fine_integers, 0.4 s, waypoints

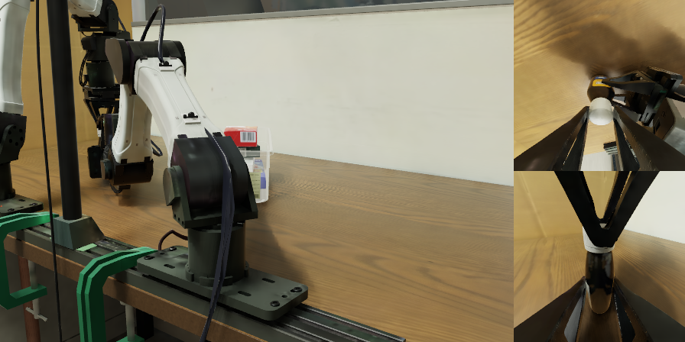R 301 344 45, 46 88 -10, 89 -46 0, 33. L 307 355 112, 1 0 -100, -39 -92 0, 29. Camera -391 -601 271, 78 59 -22, 60 -80 0
30075,34407,4500,-16437,-9986,-14829,3341,30698,35542,11162,-30798,6183,-128,2943

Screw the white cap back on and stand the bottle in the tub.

28515,31714,3792,-16377,-10040,-14787,6693,30780,35563,11453,-30783,6259,-129,1646
